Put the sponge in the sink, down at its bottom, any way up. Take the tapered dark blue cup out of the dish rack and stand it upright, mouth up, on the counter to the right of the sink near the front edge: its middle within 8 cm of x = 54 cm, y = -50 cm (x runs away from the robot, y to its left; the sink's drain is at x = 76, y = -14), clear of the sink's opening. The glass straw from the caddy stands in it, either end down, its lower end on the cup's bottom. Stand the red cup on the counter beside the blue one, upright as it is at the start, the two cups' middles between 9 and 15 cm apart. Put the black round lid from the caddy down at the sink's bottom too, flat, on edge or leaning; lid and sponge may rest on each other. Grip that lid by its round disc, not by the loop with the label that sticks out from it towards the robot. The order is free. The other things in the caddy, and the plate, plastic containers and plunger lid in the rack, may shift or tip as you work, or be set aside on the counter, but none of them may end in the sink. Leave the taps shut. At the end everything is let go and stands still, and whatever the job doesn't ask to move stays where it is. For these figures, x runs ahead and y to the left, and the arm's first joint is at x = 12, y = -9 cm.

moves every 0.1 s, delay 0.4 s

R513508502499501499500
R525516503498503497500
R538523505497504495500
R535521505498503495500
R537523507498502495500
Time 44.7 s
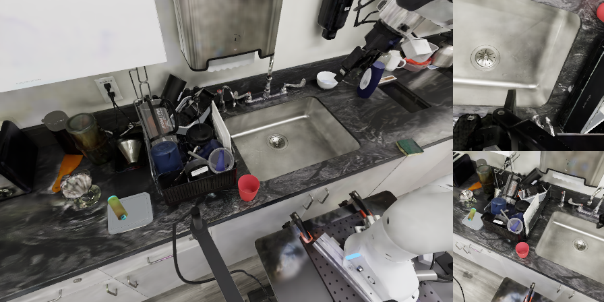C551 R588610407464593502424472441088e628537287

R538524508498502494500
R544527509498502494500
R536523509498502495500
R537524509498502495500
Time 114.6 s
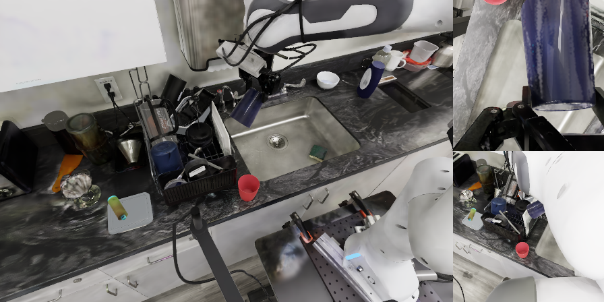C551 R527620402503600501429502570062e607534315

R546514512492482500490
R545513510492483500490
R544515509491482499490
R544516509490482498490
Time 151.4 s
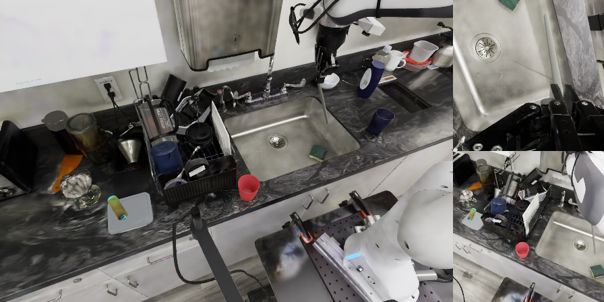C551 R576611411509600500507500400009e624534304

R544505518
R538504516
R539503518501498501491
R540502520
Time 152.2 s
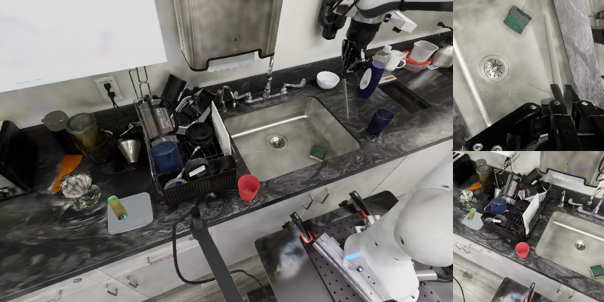C551 R598613420506600501505500400009e627535304

R545503526
R538503523
R538503523499498500491
R538504524
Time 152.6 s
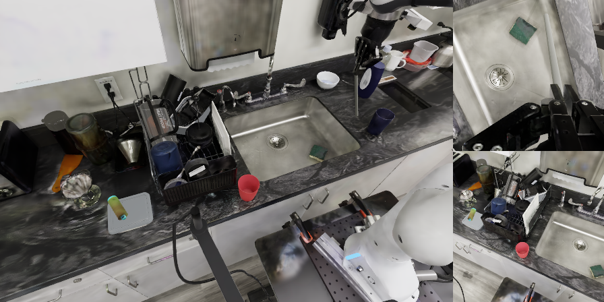C551 R612613425505600501505501400009e627535306

R541504526499499502491
R534504523
R536507523
R537509524
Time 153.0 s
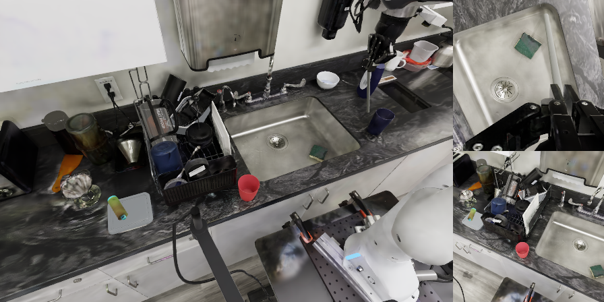C551 R622613429505600501505501400009e625535309

R540511525
R535510522
R532511521
R527511519
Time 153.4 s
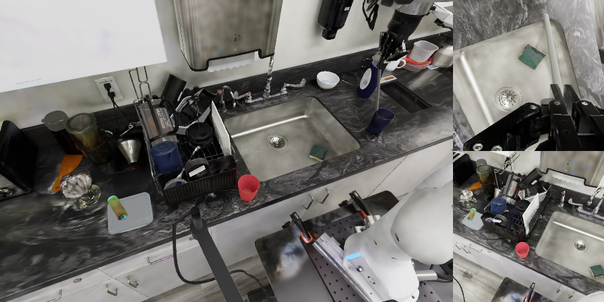C551 R634614434504600501504501400009e622535315

R524512518
R521511516
R519509514
R516508512
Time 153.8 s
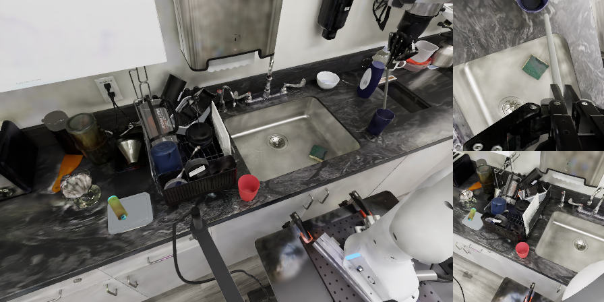C551 R643617438504600500504500400009e620535320

R514506511
R512506511
R512505510
R512505510
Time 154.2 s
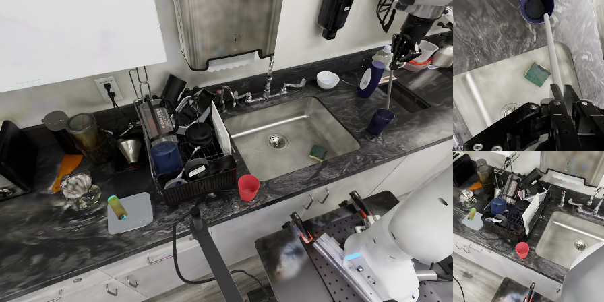C551 R648619441504600500504500400009e617536325

R511505509
R508504508
R506503507
R504502507
